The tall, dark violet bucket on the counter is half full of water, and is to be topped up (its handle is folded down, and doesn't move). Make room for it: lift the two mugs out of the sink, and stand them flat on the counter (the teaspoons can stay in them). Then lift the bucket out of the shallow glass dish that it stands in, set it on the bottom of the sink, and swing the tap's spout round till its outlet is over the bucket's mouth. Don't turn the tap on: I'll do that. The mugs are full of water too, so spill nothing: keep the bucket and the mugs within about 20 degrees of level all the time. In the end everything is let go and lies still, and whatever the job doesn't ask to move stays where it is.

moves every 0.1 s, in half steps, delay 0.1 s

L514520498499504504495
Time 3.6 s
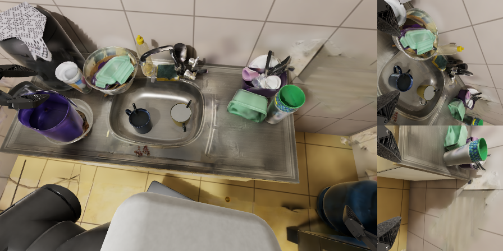C569 R631661249506559581600498494092e554655175 L394631335565560547558500419093e373625233

L528540495496510509495
L549570489494516516486
L562590486494520522488e492484479
L574602482492524523482e488480487
L573606479490526525487
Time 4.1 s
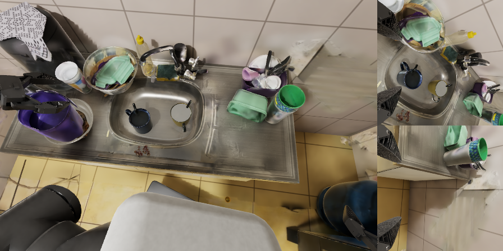C569 R631661249506559581600498494092e554655175 L404645334562569538548505413079e373624231

L575606480490526525482
L577606480490526525487
L577604480490528525481
L577604480490528523486
L574606482490524523483
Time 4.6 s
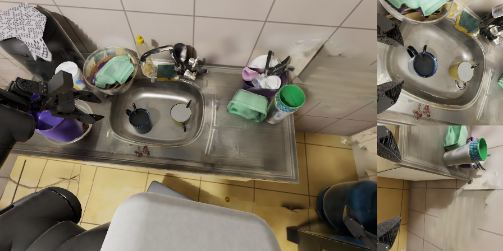C569 R631661249506559581600498494092e554655175 L422671331550584520527507404055e370619237

L572606483492522523488
L566602485492520519487
L559602487493516514492
L541580491496510507494
L529558492497506503500
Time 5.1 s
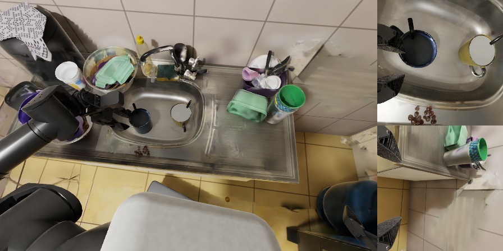C569 R631661249506559581600498494092e554655175 L438697328538592509510505401036e371617253

L514528498
L504508499
hold
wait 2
L509518502
L519536503
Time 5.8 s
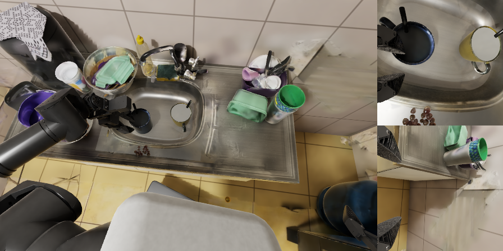C569 R631661249506559581600498494092e554655175 L441703328537593507508504400034e373619257

L525552500
L525558502
L522554498
L520546499
L515528500498500501466
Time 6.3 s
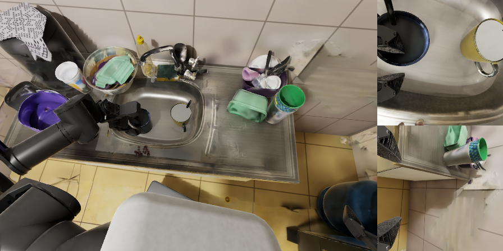C569 R631661249506559581600498494092e554655175 L446715329537593507508504400034e377624260

L508514500500500500466
L502504501500500500476
L499504498500498500494
L501502498500500500495
L501502498500500500495
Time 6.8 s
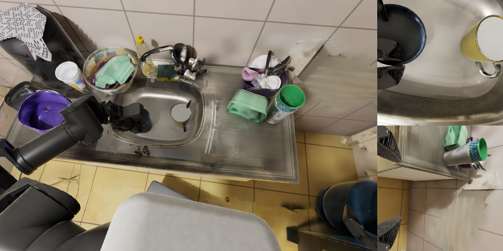C569 R631661249506559581600498494092e554655175 L447717329537593507508504400005e378626260

L501478498
L501454498
L502418506
L501396510
L510386508
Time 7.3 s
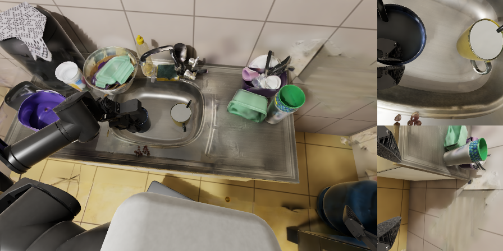C569 R631661249506559581600498494092e554655175 L447707327537593506509502400005e376622261

L518388504
L547400496504508499495
L568412492504510499495
L595440483504514499495
L608464478504516499495
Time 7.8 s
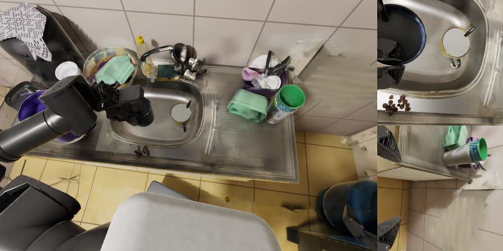C569 R631661249506559581600498494092e554655175 L457684326537593505505503400005e377617268

L617484471501516498495
L621492472501516498495
L623494472502516499495
L622494470502516499495
L622494470501516498495
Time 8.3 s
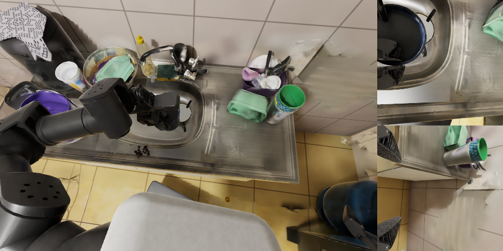C569 R631661249506559581600498494092e554655175 L484681318537593501493504400005e394623285

L620494470501516498495
L618494471501516498495
L618494471502516499495
L618496471500516500495
L620494470501516498495
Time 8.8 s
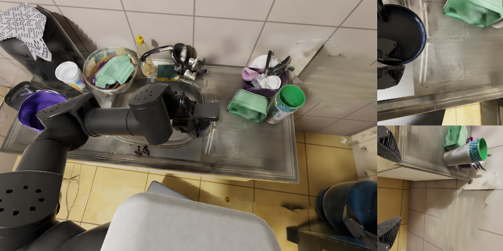C569 R631661249506559581600498494092e554655175 L514681310537593496480503402005e420627296

L617494473501514498495
L619494473502514499495
L619494473502514499495
L618494471501514498495
L617496471502514499495
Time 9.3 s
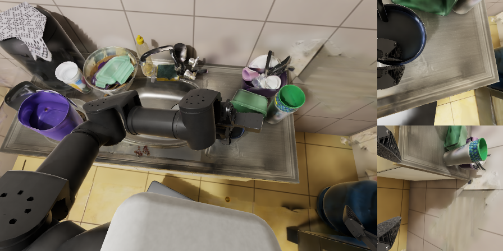C569 R631661249506559581600498494092e554655175 L543681303536593491468503405005e447626298

L617494471502514499495
L603506475501512498495
L588522481502510499495
L549536489
L524536496
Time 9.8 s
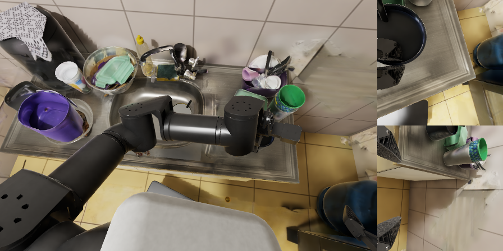C569 R631661249506559581600498494092e554655175 L567685296535593488458504409005e469623293

L506528500
L504516499
L506502500e499494504
Le498492507
hold
